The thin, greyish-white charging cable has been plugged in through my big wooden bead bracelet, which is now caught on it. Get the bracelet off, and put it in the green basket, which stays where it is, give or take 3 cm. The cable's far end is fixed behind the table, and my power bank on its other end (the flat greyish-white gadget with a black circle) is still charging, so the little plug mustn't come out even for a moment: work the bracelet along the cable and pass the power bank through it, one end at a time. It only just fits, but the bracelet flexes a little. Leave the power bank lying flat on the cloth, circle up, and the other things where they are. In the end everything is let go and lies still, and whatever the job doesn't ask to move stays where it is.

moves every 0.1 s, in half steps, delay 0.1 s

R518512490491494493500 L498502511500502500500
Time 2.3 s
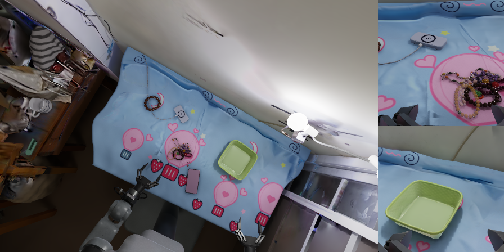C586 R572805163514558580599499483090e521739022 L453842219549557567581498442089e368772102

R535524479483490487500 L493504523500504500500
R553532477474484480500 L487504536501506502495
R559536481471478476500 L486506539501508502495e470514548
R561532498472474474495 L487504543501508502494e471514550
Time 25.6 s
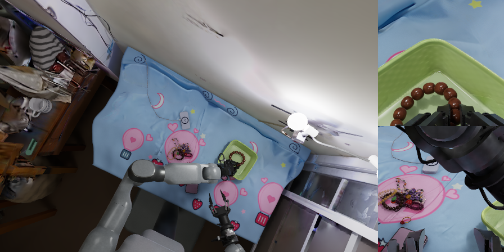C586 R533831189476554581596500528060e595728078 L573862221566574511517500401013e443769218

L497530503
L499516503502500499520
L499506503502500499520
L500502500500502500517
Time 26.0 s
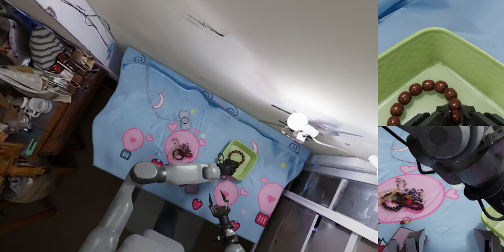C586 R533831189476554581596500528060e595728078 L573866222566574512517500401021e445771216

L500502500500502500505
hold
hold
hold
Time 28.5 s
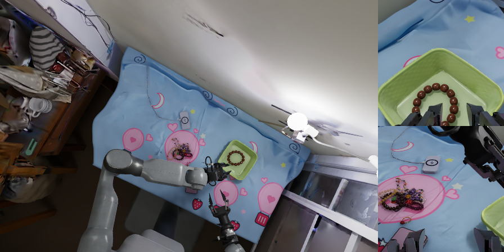C586 R533831189476554581596500528060e595728078 L554835219566574511516500401031e422756231

hold
hold
hold
hold
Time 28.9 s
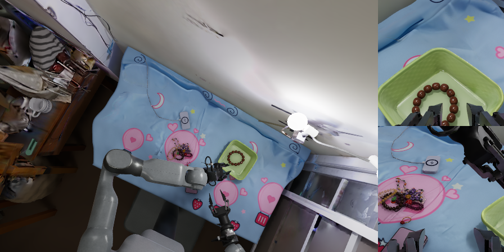C586 R533831189476554581596500528060e595728078 L554835219566574511516500401031e422756231

hold
hold
hold
hold
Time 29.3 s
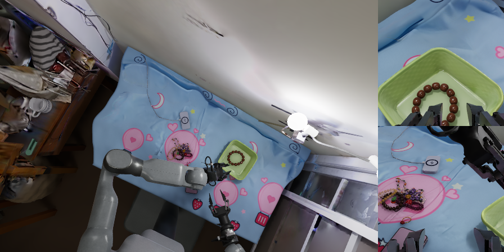C586 R533831189476554581596500528060e595728078 L554835219566574511516500401031e422756231

done
